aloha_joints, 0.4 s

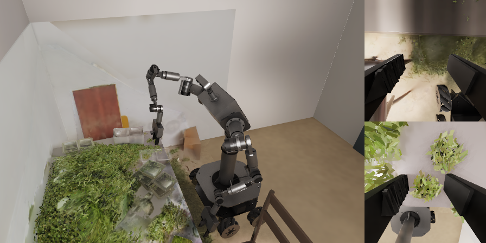R joints 57 64 -39 -95 94 58 92, 600 -205 17, 20 0 -98, 0 -100 0, 58. L joints 69 101 -102 -81 13 43 -17, 464 444 -338, 35 0 -94, -2 -100 0, 72. Base. Camera 963 1334 1273, -30 -77 -56, -93 36 0
[1.206, 1.768, -1.776, -1.418, 0.220, 0.754, -0.291, 1.00, 0.989, 1.122, -0.672, -1.666, 1.639, 1.006, 1.602, 0.80, 0.000, 0.000, 0.000]

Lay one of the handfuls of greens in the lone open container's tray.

[1.206, 1.768, -1.776, -1.418, 0.220, 0.754, -0.291, 1.00, 0.981, 1.127, -0.671, -1.656, 1.641, 1.007, 1.595, 0.79, 0.000, 0.000, -0.002]
